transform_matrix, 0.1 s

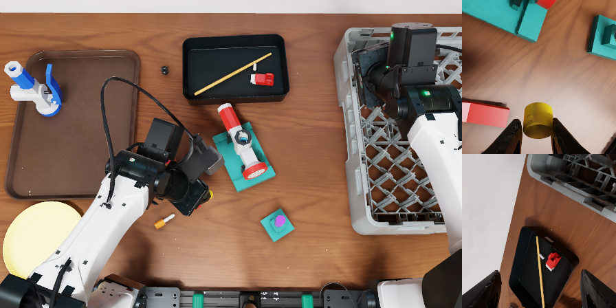R 450 -211 237, 70 10 -70, -65 -30 -70, 53. L 219 102 110, 5 -46 -89, -67 -67 31, 19. Camera 29 38 898, 34 1 -94, 1 -100 0
right matrix: 0.275 -0.655 0.704 0.450 -0.950 -0.297 0.095 -0.211 0.147 -0.695 -0.704 0.237; gripper: 0.053
left matrix: 0.740 -0.671 0.049 0.219 -0.581 -0.673 -0.458 0.102 0.340 0.311 -0.888 0.110; gripper: 0.019

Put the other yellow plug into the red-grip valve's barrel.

right matrix: 0.505 -0.569 0.649 0.428 -0.863 -0.345 0.369 -0.180 0.014 -0.747 -0.665 0.240; gripper: 0.054
left matrix: 0.683 -0.726 0.081 0.250 -0.499 -0.545 -0.674 0.074 0.534 0.420 -0.734 0.141; gripper: 0.013
